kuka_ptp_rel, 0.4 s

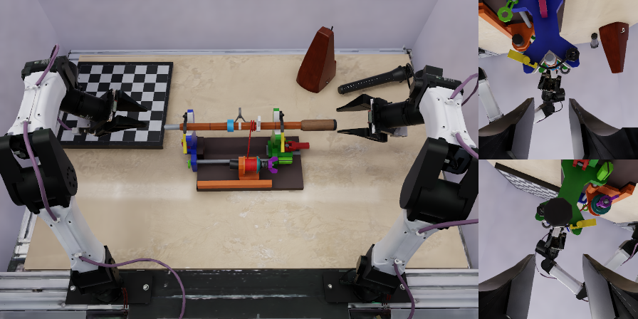R joints -17 103 83 -67 -48 66, 355 -260 184, 26 70 -67, -93 1 -36, 49. L joints 11 111 97 -81 45 -73, 364 233 191, 8 -70 -71, 99 0 11, 35. Camera -165 -13 957, 48 1 -88, 0 -100 -1

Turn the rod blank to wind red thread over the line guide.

R: PTP_REL {A1 -0.19, A2 0.14, A3 0.22, A4 -0.28, A5 -0.04, A6 -0.29}
R: GRIP(49.6)
L: GRIP(35.6)
